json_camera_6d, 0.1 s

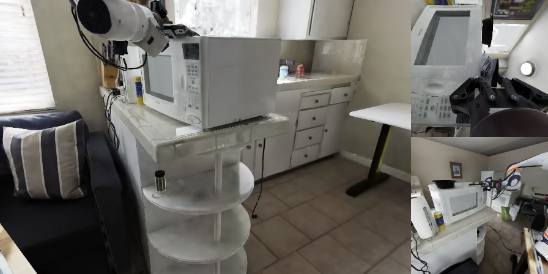R -119 -350 760, 29 -33 90, 0 -94 -35, 40. Camera 276, 0 -93 -36
{"arm": {"position": [-0.119, -0.350, 0.760], "rotation": [-0.957, -0.101, 0.272, 0.000, -0.938, -0.347], "gripper": 0.040}}

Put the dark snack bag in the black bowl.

{"arm": {"position": [-0.118, -0.372, 0.753], "rotation": [-0.958, -0.103, 0.269, -0.002, -0.932, -0.363], "gripper": 0.040}}
